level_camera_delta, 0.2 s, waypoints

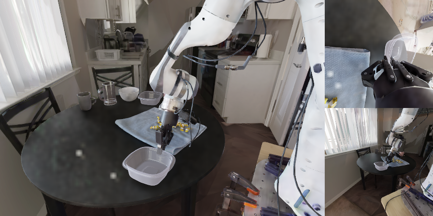R -8 457 587, -25 84 -48, -42 -55 -72, 16. Camera 509, 0 41 91, 100 0 0

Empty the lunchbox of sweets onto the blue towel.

R503503506503499501523
